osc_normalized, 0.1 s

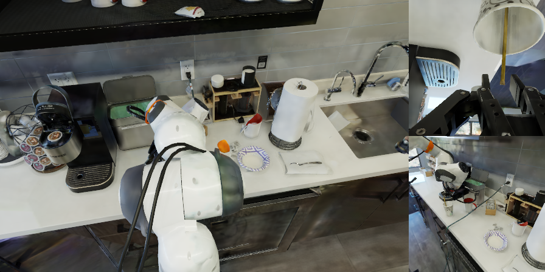R 508 134 179, -10 64 -76, -98 -19 -3, 30. Camera -137 -14 1008, 68 -8 -73, -13 -99 -1

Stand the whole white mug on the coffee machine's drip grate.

[0.061, -0.035, 0.003, -0.021, 0.000, -0.019, 0.31]
